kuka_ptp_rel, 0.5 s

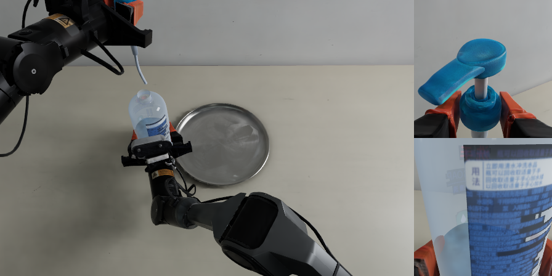R joints 58 148 -92 55 -57 -30, 436 131 73, 96 26 -11, 27 -96 1, 80. L joints -21 87 -82 -7 18 11, 443 125 422, 89 -37 -27, -40 -92 -6, 37. Camera -1 -12 727, 54 1 -84, 2 -100 0

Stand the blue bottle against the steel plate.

R: GRIP(39.5)
L: PTP_REL {A1 -4.41, A2 8.57, A3 -9.25, A4 -1.88, A5 5.96, A6 13.03}
L: GRIP(0.0)
